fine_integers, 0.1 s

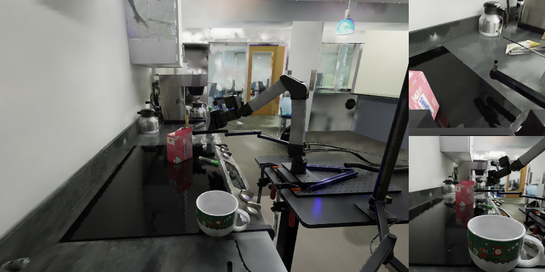R 370 -298 142, 70 -61 -38, -66 -75 1, 43. Camera 500 814 441, -7 -95 -29, -100 8 0
37000,-29769,14226,21770,-8037,14550,4263

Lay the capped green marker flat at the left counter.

36411,-25603,13078,22605,-8730,13379,4314
